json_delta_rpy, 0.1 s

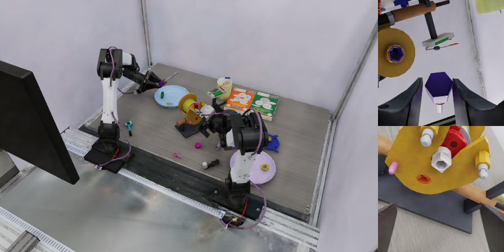R 277 -41 133, 42 90 -14, 80 -29 53, 86. L 413 289 136, 28 -84 -46, 95 17 25, 27. Camera -623 -412 1006, 65 33 -69, 45 -89 0

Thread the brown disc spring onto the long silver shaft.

{"right": {"grip": 1.00}, "left": {"position": {"x": 3.1, "y": 0.0, "z": -0.4}, "rotation": {"roll": 3.1, "pitch": -2.0, "yaw": -1.3}, "grip": 0.00}}
